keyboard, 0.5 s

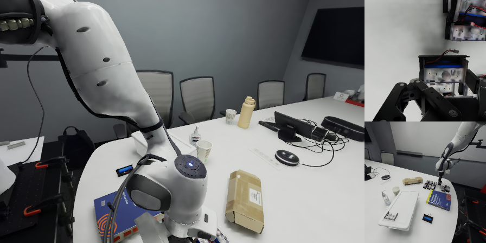R 26 587 282, -3 100 -2, -53 0 85, 70. Camera 664, 4 45 89, 100 -8 0

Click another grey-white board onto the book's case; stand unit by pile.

> d1 f21 x40
